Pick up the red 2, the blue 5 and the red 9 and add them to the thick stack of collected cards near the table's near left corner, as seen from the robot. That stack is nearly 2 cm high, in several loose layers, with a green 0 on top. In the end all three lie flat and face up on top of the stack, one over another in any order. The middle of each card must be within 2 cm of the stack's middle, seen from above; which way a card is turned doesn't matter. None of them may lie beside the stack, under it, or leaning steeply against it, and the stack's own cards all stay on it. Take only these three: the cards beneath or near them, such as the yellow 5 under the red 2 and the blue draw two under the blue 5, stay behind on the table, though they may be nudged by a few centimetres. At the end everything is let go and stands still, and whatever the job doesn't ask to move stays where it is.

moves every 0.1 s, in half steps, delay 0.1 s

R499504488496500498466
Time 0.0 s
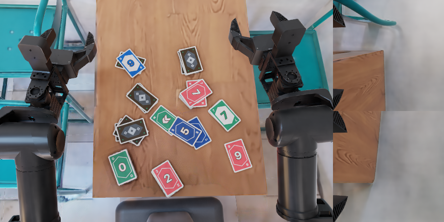C577 R555652354482525595598498519095e572651212 L439659347511529595599499489095e432652205

R498506476490500497466
R499508458484498497471e537494490
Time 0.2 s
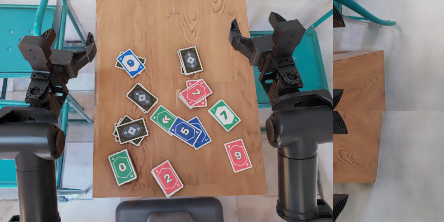C577 R555653352483528594598498519084e573651212 L439659347511529595599499489095e432652205

R497508448480498495484e545492489
R500510440477498491500
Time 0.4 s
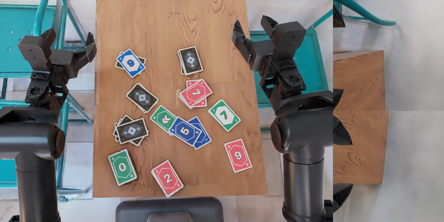C577 R555655347483535592598498519062e576650211 L439659347511529595599499489095e432652205

R492508436476498494500
R498508436476498494500
